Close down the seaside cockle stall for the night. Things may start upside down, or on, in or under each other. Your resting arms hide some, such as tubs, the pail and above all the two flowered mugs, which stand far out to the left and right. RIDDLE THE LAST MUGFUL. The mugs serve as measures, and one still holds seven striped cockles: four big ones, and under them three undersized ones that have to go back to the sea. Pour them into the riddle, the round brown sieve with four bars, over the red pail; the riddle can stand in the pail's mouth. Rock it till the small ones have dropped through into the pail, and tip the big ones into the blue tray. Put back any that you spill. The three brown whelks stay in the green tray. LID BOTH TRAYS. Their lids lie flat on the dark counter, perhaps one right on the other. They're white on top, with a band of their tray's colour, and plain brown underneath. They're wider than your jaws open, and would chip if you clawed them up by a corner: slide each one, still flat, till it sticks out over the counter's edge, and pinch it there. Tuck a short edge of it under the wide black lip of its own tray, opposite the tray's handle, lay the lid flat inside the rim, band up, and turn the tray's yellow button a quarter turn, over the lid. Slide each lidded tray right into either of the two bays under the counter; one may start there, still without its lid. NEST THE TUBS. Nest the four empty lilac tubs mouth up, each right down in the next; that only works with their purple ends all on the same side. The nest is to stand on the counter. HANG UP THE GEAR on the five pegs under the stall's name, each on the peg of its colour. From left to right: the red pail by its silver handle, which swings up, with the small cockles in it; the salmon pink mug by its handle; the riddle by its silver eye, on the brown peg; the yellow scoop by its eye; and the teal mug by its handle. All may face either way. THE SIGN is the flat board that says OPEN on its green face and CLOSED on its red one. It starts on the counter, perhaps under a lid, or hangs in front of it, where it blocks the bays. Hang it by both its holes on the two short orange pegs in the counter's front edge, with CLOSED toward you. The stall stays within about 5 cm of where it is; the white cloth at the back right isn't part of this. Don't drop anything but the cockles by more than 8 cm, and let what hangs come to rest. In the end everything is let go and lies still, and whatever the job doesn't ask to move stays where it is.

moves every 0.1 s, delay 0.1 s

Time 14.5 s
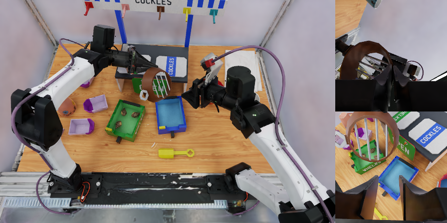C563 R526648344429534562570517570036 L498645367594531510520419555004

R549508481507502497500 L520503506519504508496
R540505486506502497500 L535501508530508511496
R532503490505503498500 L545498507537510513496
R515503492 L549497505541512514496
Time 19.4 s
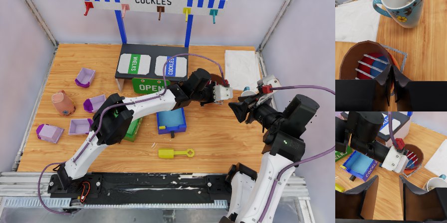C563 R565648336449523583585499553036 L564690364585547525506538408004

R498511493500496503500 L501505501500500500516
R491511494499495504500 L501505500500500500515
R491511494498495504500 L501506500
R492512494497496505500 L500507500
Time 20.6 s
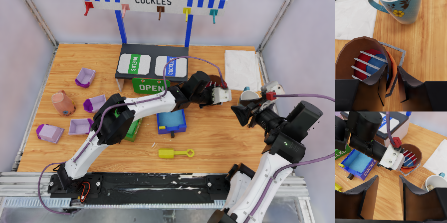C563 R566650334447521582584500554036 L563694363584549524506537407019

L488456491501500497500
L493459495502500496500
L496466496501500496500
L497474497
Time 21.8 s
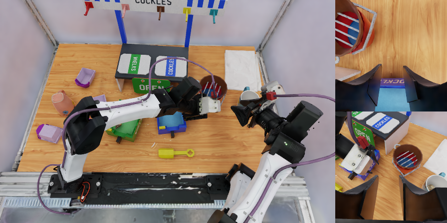C563 R566650334447521582584500554036 L540690344569570519501526404039

L432510444484492529500
L433511439482492533500
L445513434481491536500
L457513432480491538500
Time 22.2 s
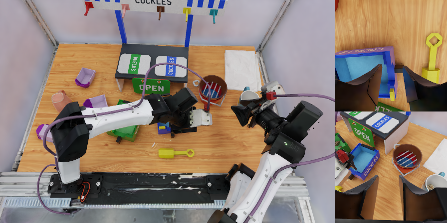C563 R566650334447521582584500554036 L524693327548587511499513401039

L481513443484492530500
L496524455487493525500
L494532472491494519500
L495531487495496512500
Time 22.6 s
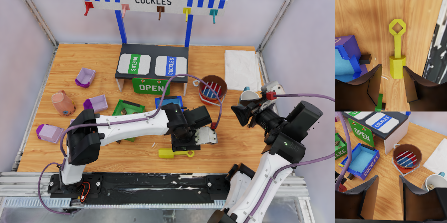C563 R566650334447521582584500554036 L523698310526596499500498400039

L494517498498496506500
L496506502499497503500
L495504502499497503500
L494504501499497504500
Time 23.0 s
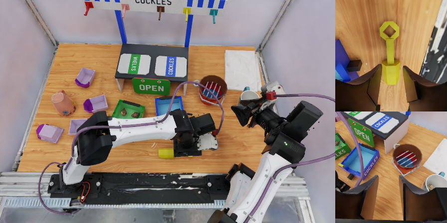C563 R566650334447521582584500554036 L523703307521598497501496400039

L494504501499497504500
L494504501499498504500
L494504501499498503500
L494503501499499503500
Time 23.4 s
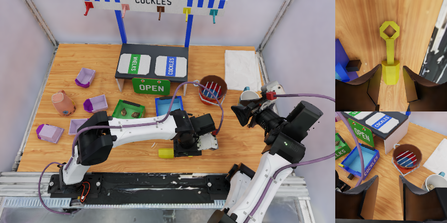C563 R566650334447521582584500554036 L522703307521598496502496400039

L496500502
L497500502
L499499501
L501498501
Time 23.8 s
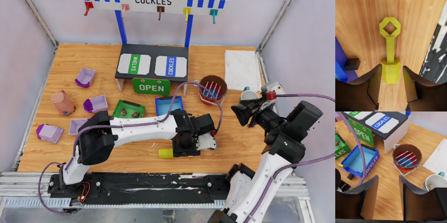C563 R566650334447521582584500554036 L521704307518598496504495400039

L502497500
L503497501
L503498500
L502498500
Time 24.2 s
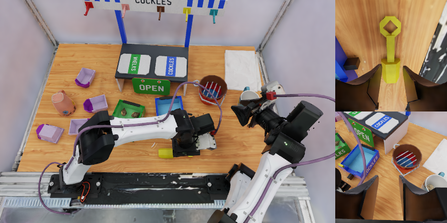C563 R566650334447521582584500554036 L521704307518598496504495400039

hold
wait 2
L507508502504500496500
L513515504507500493500
L512523503507500494500
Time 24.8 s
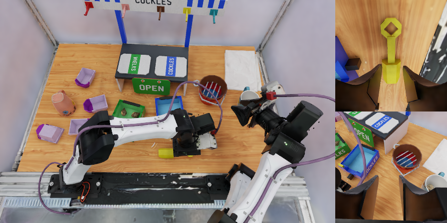C563 R566650334447521582584500554036 L522705308519598497504496400039

L508526499505500497500
L506521498502500498500
L503521495501500500500
L499518495
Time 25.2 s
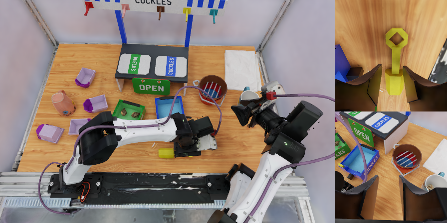C563 R566650334447521582584500554036 L524710310522597501504500400039

L498514495
L498510495
L499508495
L498508495
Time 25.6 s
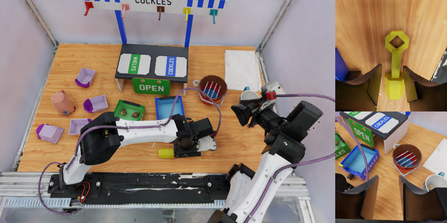C563 R566650334447521582584500554036 L524712310522598502505501400039

L498508495
L498508496499501501466
L499505497500501501466
L499503499500500500476
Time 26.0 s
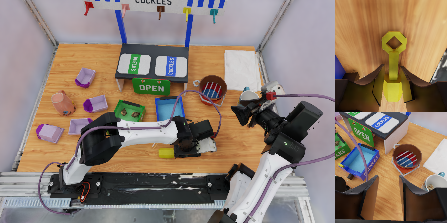C563 R566650334447521582584500554036 L523713308521598501504501400022

L499502500500500500492
L499502500500500500492
L499502500500500501492
L497489501
L495476502501499502490
L500457517507494495490
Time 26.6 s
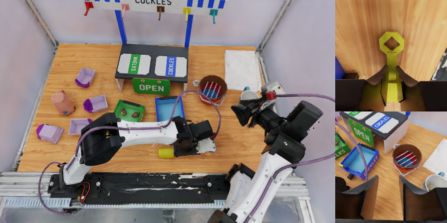C563 R566650334447521582584500554036 L523713308521598501504501400014

L507438533514488487490
L513422551521482476490
L515409564526478468490
L512408573529475464490
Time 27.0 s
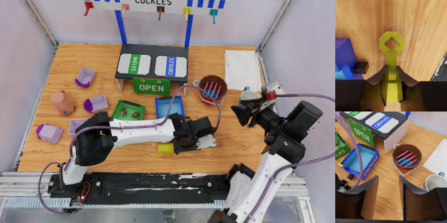C563 R566650334447521582584500554036 L523704314527595513512510401014

L508415576529474465490
L508422575530474465490
L508423575530473465490
L507421577531473463490
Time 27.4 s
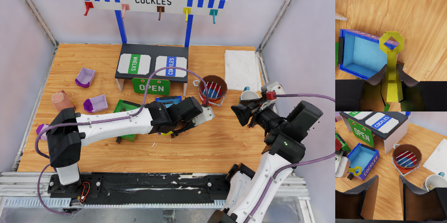C563 R566650334447521582584500554036 L524686333545578544539527412015

L506415579532472461490
L503414579533472460490
L501413578533472459490
L498413576533472459490
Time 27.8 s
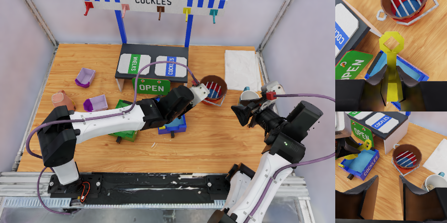C563 R566650334447521582584500554036 L525674353548550572565534432015

L496415575533472460490
L494425573532472462490
L492435571531472465490
L493436570530473467490
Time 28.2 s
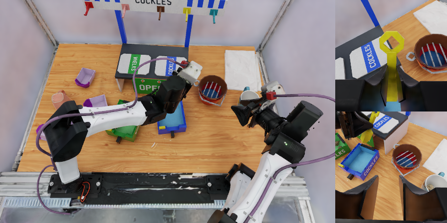C563 R566650334447521582584500554036 L525661373538515591588524459015

L493430569531474467490
L494433564527478472490
L495443560522483477490
L494455547515489485490
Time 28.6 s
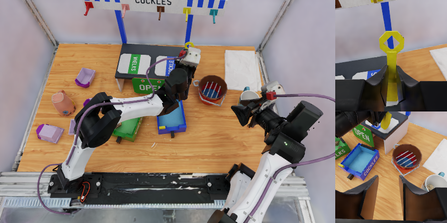C563 R566650334447521582584500554036 L527653394517486598598509485015

L494464538510494491490
L493471522506497495490
L494474512505498497490
L496478506504499498490
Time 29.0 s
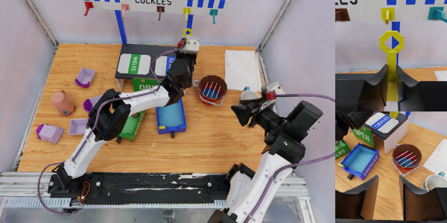C563 R566650334447521582584500554036 L526649404507477597600501492015

L497480504503500499490
L497481504503500499490
L497481504503500499490
L497482504503500499490
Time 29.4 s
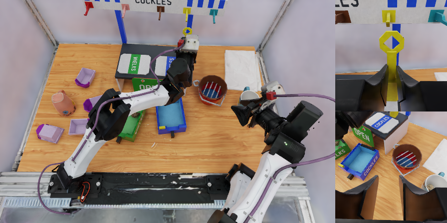C563 R566650334447521582584500554036 L526647405507477597600500493015

L497486503
L498493502
L500497501
L501497499
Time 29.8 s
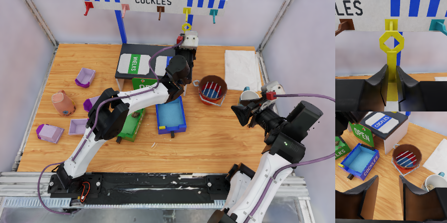C563 R566650334447521582584500554036 L525644406506475597600499493015

L501497499
L501497499
L500497499
L500497499
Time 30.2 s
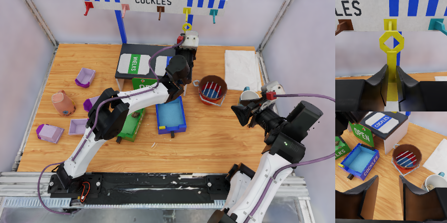C563 R566650334447521582584500554036 L526644406507475597600500493015

L500497499
L500497499
L499497499
L500497499
L500497499
L499498499
L500498499
L500498499
L500498499
L499498499
L500499504
L501500510500500501490
L501498514
L500502518500500500490
L500515517
L502527514497500504490
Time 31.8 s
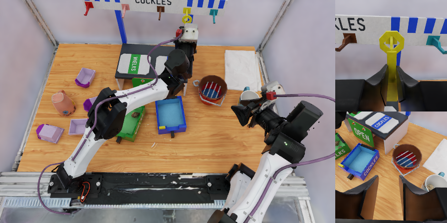C563 R566650334447521582584500554036 L525636408506471595600496493015

L505532510496500505490
L507529507496501504490
L506525506497501504490
L506523506497501503490
